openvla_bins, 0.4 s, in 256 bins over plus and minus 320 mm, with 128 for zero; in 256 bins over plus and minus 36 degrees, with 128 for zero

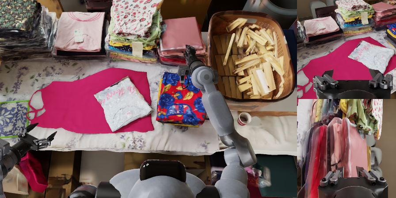R 194 -256 1249, -11 -59 80, -5 -80 -60, 32. L -421 120 1013, 32 -42 85, 91 37 -17, 90. Camera 1248, 1 -42 -91

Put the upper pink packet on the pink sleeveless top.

128 125 129 128 128 128 91 128 128 128 128 128 128 255
